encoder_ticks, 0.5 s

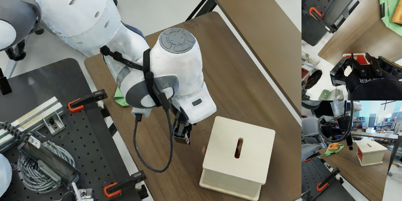R joints -3 15 -5 -141 -12 164 40, 503 -76 110, 11 -8 -99, 62 79 1, 52. Camera 179 -639 1265, 20 50 -85, 93 -36 1
2008,2219,1988,440,1917,3909,2508,52

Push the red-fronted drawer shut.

1998,2092,2006,394,1948,3815,2477,88
